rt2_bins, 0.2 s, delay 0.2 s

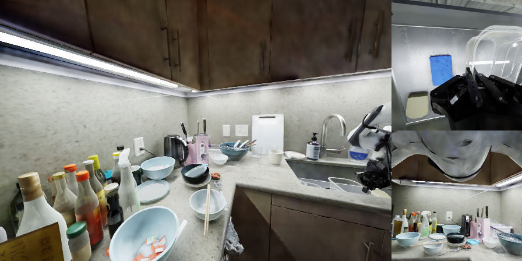R 203 -659 119, 17 12 -98, 85 49 21, 8. Camera 260 403 572, 79 -59 -15, -60 -80 -5

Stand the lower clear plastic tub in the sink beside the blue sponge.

0 128 128 121 128 129 128 254
